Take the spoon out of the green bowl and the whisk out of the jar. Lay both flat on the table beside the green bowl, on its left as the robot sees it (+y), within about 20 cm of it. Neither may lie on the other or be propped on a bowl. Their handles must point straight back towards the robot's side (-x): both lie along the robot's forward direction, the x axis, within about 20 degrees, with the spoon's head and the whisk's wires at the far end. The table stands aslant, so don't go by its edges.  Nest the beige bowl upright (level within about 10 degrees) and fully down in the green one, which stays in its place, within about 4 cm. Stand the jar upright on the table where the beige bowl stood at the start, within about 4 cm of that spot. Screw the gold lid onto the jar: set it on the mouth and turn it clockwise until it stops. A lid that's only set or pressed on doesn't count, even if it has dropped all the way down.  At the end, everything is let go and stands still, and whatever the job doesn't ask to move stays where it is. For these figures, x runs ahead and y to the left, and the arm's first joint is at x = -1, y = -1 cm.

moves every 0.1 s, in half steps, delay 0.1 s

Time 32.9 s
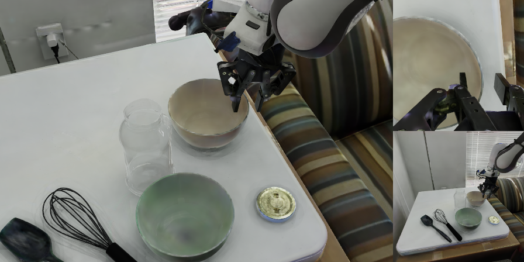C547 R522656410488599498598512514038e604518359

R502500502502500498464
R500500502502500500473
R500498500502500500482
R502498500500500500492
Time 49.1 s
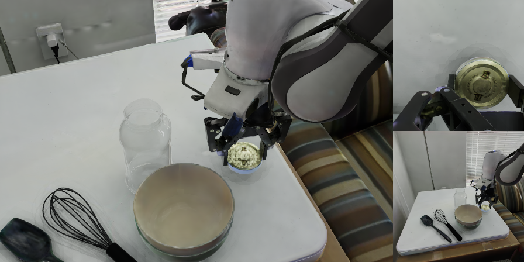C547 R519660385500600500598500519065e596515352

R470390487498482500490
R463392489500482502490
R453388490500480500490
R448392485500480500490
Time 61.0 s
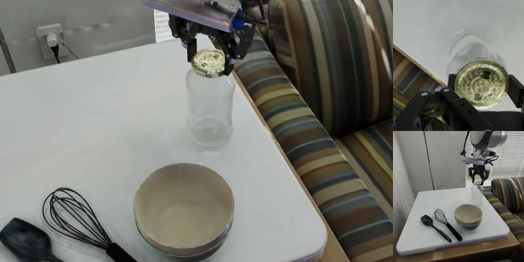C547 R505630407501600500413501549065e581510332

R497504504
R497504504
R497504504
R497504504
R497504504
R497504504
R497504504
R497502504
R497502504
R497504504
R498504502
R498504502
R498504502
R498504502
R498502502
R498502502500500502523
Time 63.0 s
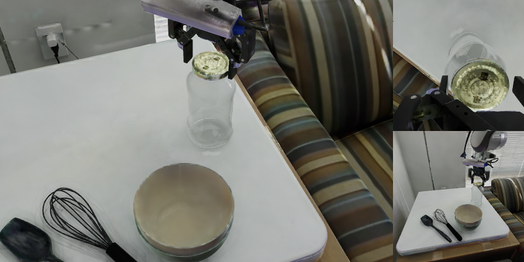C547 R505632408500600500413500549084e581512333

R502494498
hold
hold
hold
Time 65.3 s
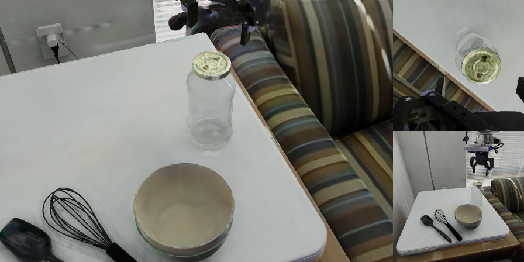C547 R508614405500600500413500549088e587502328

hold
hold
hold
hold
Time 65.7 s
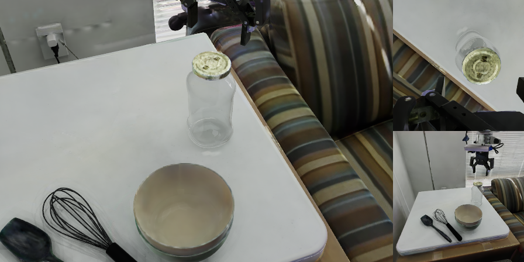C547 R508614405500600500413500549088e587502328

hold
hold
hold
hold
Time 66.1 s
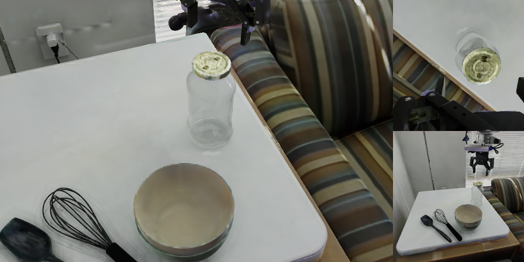C547 R508614405500600500413500549088e587502328

done
